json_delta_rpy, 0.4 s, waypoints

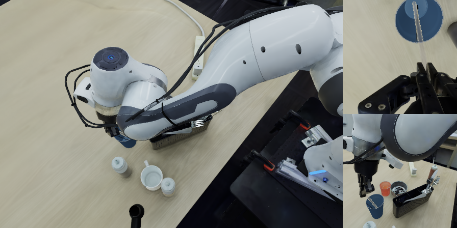R 595 505 203, 14 22 -97, -95 32 -7, 10. Camera 237 549 894, 33 -30 -90, -69 -73 -1

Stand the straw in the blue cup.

{"arm": {"position": {"x": 5.7, "y": 5.8, "z": -3.1}, "rotation": {"roll": 0.3, "pitch": -1.2, "yaw": 0.5}, "grip": 0.37}}
